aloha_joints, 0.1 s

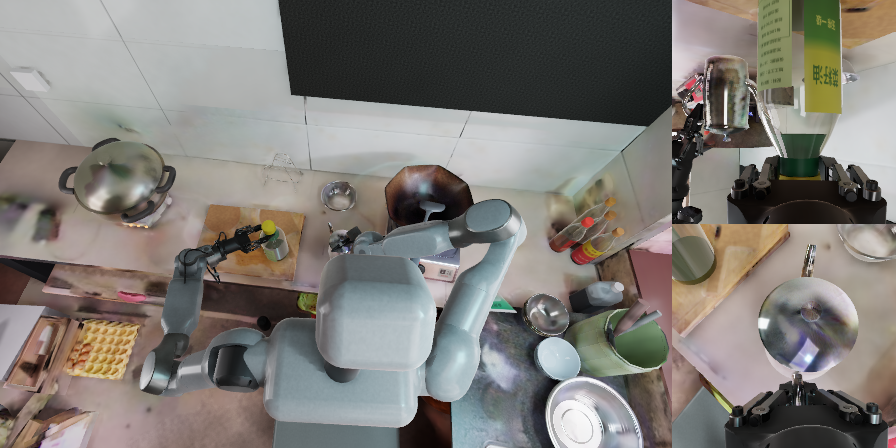R joints 46 64 -104 114 137 -19 36, 415 -17 122, 25 19 -95, 62 -78 0, 11. L joints 66 -43 -33 -83 142 7 -64, 482 271 201, 53 -83 -17, 85 53 0, 43. Camera -96 8 1368, 47 2 -88, 5 -100 0
[1.148, -0.746, -0.570, -1.444, 2.476, 0.115, -1.121, 0.48, 0.807, 1.123, -1.812, 1.984, 2.390, -0.330, 0.624, 0.12]

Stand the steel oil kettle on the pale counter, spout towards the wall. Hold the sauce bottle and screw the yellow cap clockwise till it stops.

[1.148, -0.746, -0.570, -1.444, 2.476, 0.115, -1.121, 0.00, 0.846, 1.108, -1.796, 2.000, 2.407, -0.351, 0.626, 0.00]
